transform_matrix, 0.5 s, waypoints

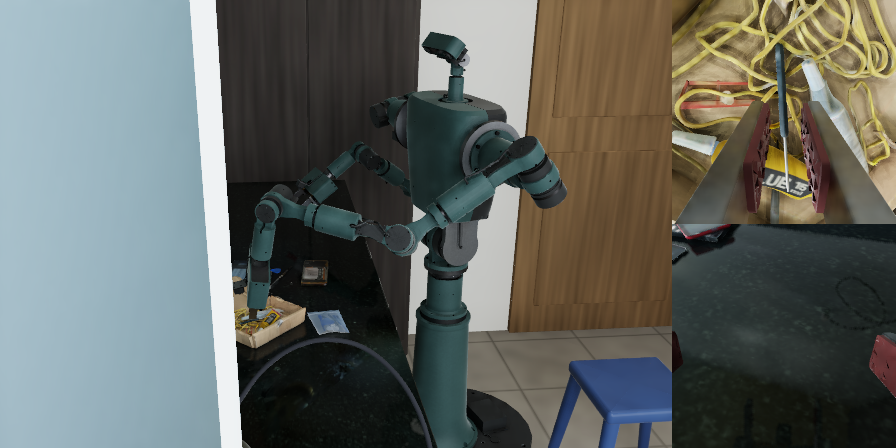R 326 -418 93, 80 0 -60, -1 -100 -1, 86. L 598 154 46, 9 -25 -96, -25 -94 22, 13. Camera 945 1678 831, -32 -88 -34, -94 34 0
right matrix: 0.602 -0.012 0.798 0.326 -0.016 -1.000 -0.003 -0.418 0.798 -0.011 -0.602 0.093; gripper: 0.086
left matrix: 0.966 -0.245 0.087 0.598 -0.217 -0.943 -0.252 0.154 0.144 0.224 -0.964 0.046; gripper: 0.013

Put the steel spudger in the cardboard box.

right matrix: 0.603 -0.011 0.798 0.326 -0.015 -1.000 -0.003 -0.418 0.798 -0.010 -0.603 0.093
left matrix: 0.972 -0.230 -0.047 0.569 -0.229 -0.890 -0.395 0.158 0.049 0.395 -0.918 0.107; gripper: 0.084
